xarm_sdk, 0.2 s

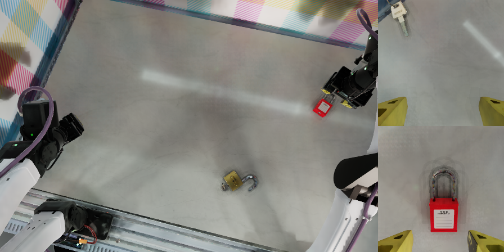R 517 -350 78, 11 -5 -99, -42 -91 0, 46. L 231 416 61, 35 39 -85, 74 -68 -1, 62. Camera 142 16 748, 26 6 -96, 23 -97 1
right.set_servo_cartesian([517.4, -350.3, 78.4, 179.9, -7.0, -25.1])
right.set_gripper_position(423)
left.set_servo_cartesian([231.5, 416.2, 60.9, -179.4, -32.0, 47.0])
left.set_gripper_position(569)

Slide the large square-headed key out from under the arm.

right.set_servo_cartesian([517.4, -350.2, 78.4, 179.9, -7.0, -25.1])
right.set_gripper_position(418)
left.set_servo_cartesian([250.2, 440.5, 69.2, -184.7, -36.3, 52.2])
left.set_gripper_position(570)
